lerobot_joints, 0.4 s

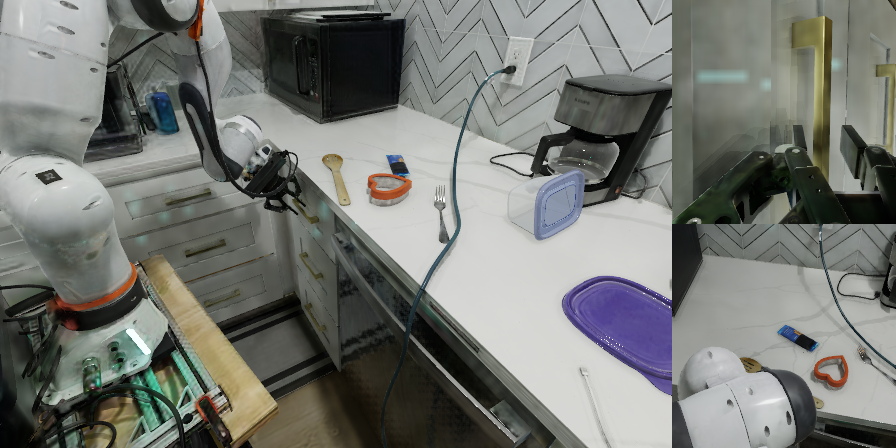R joints 10 27 15 -130 -91 139 33, 535 149 -140, 51 -41 -76, -77 18 -61, 31. Camera 29 -605 418, 54 62 -57, 74 -67 -2
{"j1.pos": 9.9, "j2.pos": 26.8, "j3.pos": 15.1, "j4.pos": -129.8, "j5.pos": -91.2, "j6.pos": 139.0, "j7.pos": 32.6, "grip.pos": 36}

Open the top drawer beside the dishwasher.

{"j1.pos": 9.4, "j2.pos": 27.9, "j3.pos": 14.9, "j4.pos": -128.9, "j5.pos": -91.6, "j6.pos": 140.2, "j7.pos": 32.6, "grip.pos": 0}
